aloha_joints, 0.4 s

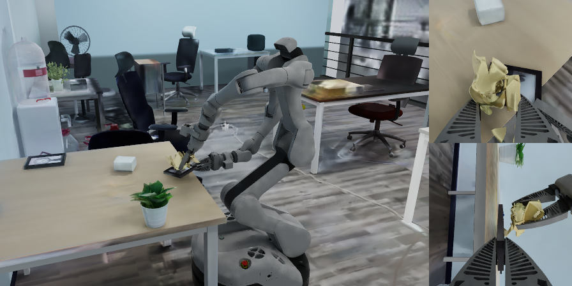R joints -104 -14 -16 -88 -83 -6 -38, 292 -139 7, 98 21 0, 0 0 100, 15. L joints -25 25 120 -104 -126 24 37, 363 -68 61, 33 -28 -90, -64 -77 0, 80. Base. Camera 832 1706 846, -32 -88 -34, -94 34 0
[-0.431, 0.430, 2.095, -1.818, -2.196, 0.415, 0.654, 0.67, -1.807, -0.237, -0.276, -1.536, -1.449, -0.098, -0.664, 0.13, 0.000, 0.000, 0.000]

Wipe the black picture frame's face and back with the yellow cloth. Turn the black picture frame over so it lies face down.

[-0.426, 0.584, 2.093, -1.875, -2.092, 0.471, 0.601, 0.64, -1.807, -0.237, -0.276, -1.536, -1.449, -0.098, -0.664, 0.00, 0.000, 0.000, 0.000]
